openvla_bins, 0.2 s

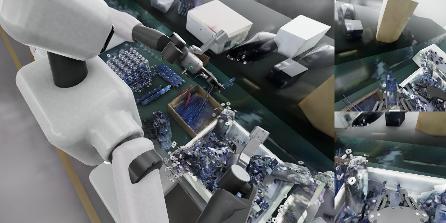R 314 136 720, 45 -25 86, 79 56 -25, 26. L 223 -103 716, 77 48 43, 7 60 -80, 26. Camera 807, 0 -51 -86

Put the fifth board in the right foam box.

109 108 106 151 119 115 96 128 128 128 128 128 128 0
